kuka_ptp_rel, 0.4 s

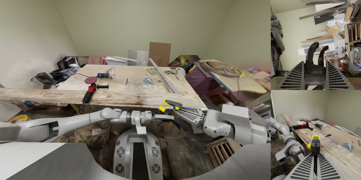R joints -152 -16 53 -155 33 1 51, 120 -182 212, 64 68 -36, 76 -64 15, 6. L joints 46 49 71 -107 74 -27 28, 125 -185 94, -5 -100 0, 19 -1 -98, 62. Base. Camera -103 27 552, 74 0 -67, 0 -100 0

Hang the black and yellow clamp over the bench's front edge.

R: PTP_REL {A1 -0.11, A2 -0.09, A3 -0.01, A4 0.04, A5 0.01, A6 0.47, A7 -0.36}
R: GRIP(0.0)
L: PTP_REL {A1 0.04, A2 -0.24, A3 0.09, A4 0.56, A5 0.27, A6 0.03, A7 0.73}
L: GRIP(76.9)
